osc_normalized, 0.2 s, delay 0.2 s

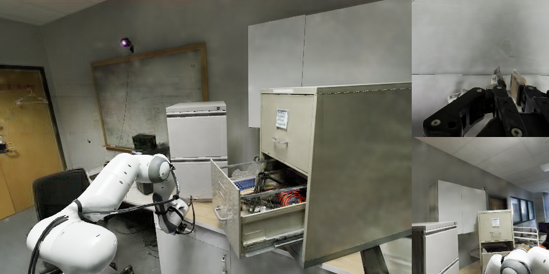R 631 201 -82, 38 3 -92, -6 100 1, 16. Camera -173 -562 784, 81 54 -23, 55 -84 -5

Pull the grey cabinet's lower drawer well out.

[-0.042, 0.000, 0.188, 0.002, 0.004, -0.006, -0.47]
